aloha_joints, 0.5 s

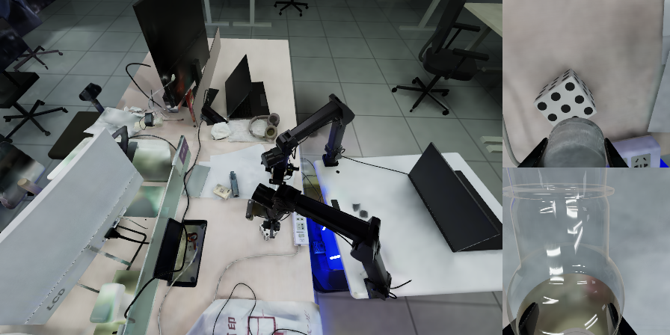R joints 22 101 75 -64 3 -52, 302 -194 67, 1 -4 -100, 96 -28 2, 54. L joints -33 121 119 -77 1 -21, 373 52 135, 10 -11 -99, -22 -97 9, 41. Camera 469 355 945, -4 -56 -83, -100 6 0
[-0.574, 2.119, 2.083, -1.350, 0.013, -0.364, 0.47, 0.390, 1.768, 1.317, -1.109, 0.045, -0.915, 0.62]

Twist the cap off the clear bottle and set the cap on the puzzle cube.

[-0.571, 2.131, 2.071, -1.362, -0.019, -0.361, 0.00, 0.393, 1.806, 1.291, -1.097, 0.053, -0.911, 0.15]
